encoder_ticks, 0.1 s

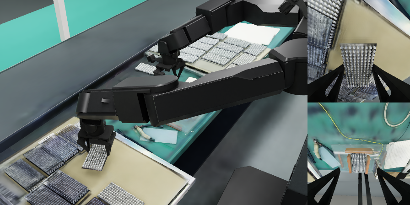R joints -78 5 95 -73 -113 -71 63, 473 10 133, -12 4 -99, -10 -100 -2, 93. L joints 78 -43 -102 37 50 -67 -38, 515 441 93, -2 2 -100, -94 -34 1, 67. Camera -34 1019 892, 40 -69 -61, -86 -50 0
1157,2101,3124,1219,766,1235,2770,93,2940,1559,886,2474,2615,1282,1615,67

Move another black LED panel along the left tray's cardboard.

1146,2139,3140,1202,792,1277,2754,94,2961,1501,889,2563,2746,1336,1489,56
